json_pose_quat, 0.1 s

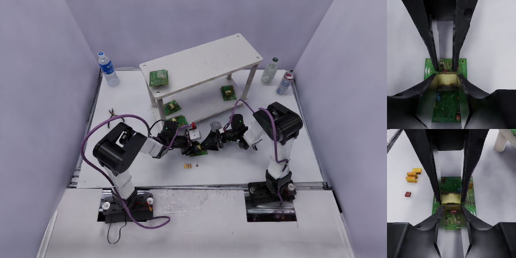R 228 -36 32, -9 98 -19, 100 8 -3, 18. L 224 -10 38, 7 -91 -41, -100 -8 1, 27. Camera -204 70 941, 50 -7 -86, -10 -99 1
{"right": {"position": [0.228, -0.036, 0.032], "rotation": [0.476, -0.528, -0.562, -0.424], "gripper": 0.018}, "left": {"position": [0.224, -0.010, 0.038], "rotation": [0.372, 0.616, -0.569, 0.398], "gripper": 0.027}}

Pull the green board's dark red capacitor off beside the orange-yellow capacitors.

{"right": {"position": [0.230, -0.042, 0.033], "rotation": [0.478, -0.525, -0.561, -0.425]}, "left": {"position": [0.226, -0.009, 0.036], "rotation": [0.369, 0.622, -0.566, 0.395], "gripper": 0.012}}
